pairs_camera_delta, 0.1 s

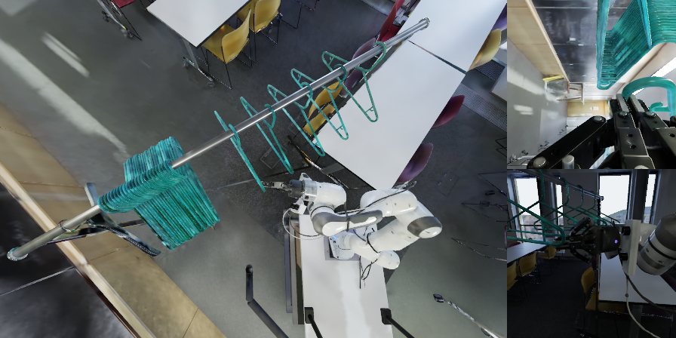R 41 66 681, -99 -14 2, 0 -19 -98, 6. Camera 1329, 0 -19 -98

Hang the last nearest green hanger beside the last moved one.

position x=+0 y=-1 z=+0 rotation rx=+0.0 ry=+0.2 rz=+0.1 grip=-3
